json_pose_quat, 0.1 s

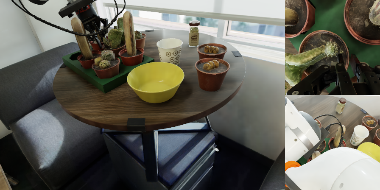R 638 127 81, 8 -37 -93, -68 66 -32, 19. Camera 229 -578 379, 52 62 -59, 71 -70 -11
{"arm": {"position": [0.638, 0.127, 0.081], "rotation": [0.033, 0.366, -0.911, 0.187], "gripper": 0.019}}

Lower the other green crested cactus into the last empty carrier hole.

{"arm": {"position": [0.635, 0.131, 0.090], "rotation": [0.036, 0.367, -0.911, 0.184]}}
